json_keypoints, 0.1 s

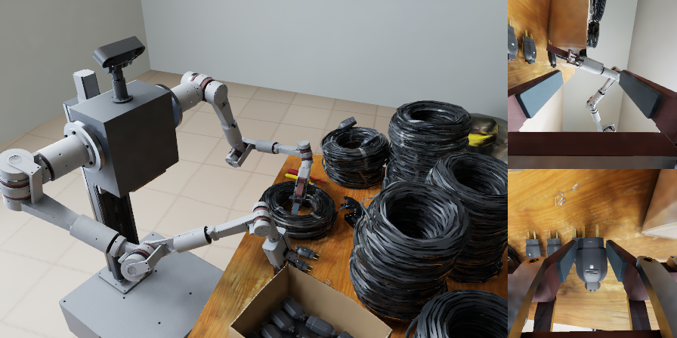R 652 83 63, 20 25 -95, 9 -97 -24, 42. L 558 257 195, 39 -92 7, 7 10 99, 78. Base. Camera 1115 -760 1133, -48 67 -56, 81 59 0
{"right": {"points": [627.2, 52.4, 176.1, 648.9, 112.9, 70.1, 654.7, 52.7, 55.2]}, "left": {"points": [511.5, 367.9, 186.9, 561.5, 262.5, 243.5, 554.1, 252.5, 146.1]}, "base": [0.0, 0.0, 0.000]}

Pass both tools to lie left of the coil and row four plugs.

{"right": {"points": [625.4, 55.4, 161.8, 656.2, 71.6, 46.5, 658.3, 51.7, 46.0]}, "left": {"points": [511.6, 368.2, 186.9, 561.6, 262.7, 243.2, 554.3, 252.8, 146.3]}}
